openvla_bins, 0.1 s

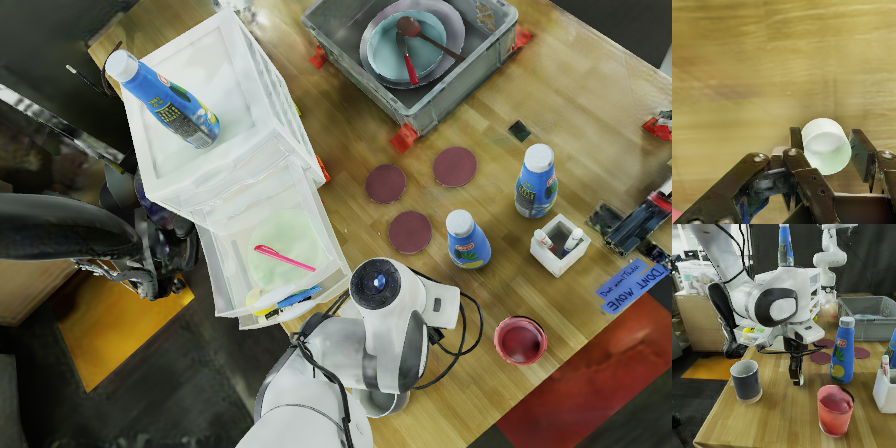R 171 175 946, 34 29 89, -51 -74 43, 35. Camera 979, -33 -28 -90

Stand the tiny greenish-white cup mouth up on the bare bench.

128 128 128 128 128 128 0
